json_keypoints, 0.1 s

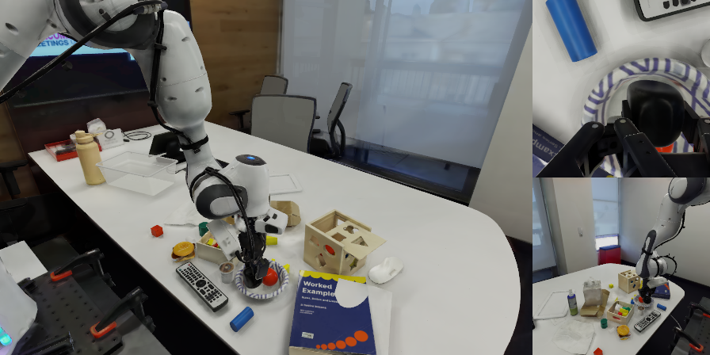R 492 -170 62, -2 1 -100, 38 93 0, 46. Camera 34 -595 659, 70 57 -43, 63 -78 -1
{"arm": {"points": [494.5, -171.6, 182.1, 479.4, -201.0, 62.2, 504.3, -140.0, 62.2]}}

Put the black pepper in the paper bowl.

{"arm": {"points": [498.9, -169.3, 154.4, 493.4, -180.8, 34.4, 503.4, -157.5, 34.4]}}
